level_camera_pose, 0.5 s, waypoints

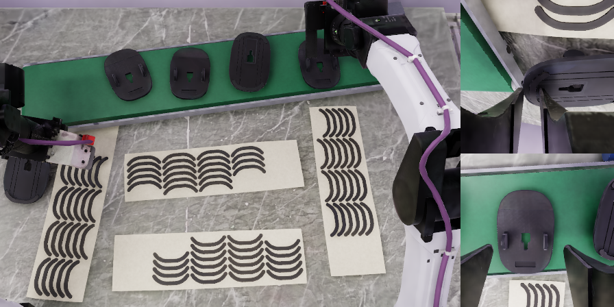R 218 755 562, -6 74 67, 99 -1 10, 79. L -359 808 366, 6 96 27, -17 27 -95, 18. Camera 863, 2 92 39, 100 -2 0
R555689391494574567599499510079 L410702341506596527483527405018

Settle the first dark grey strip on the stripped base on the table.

L410702341506596527483527405011
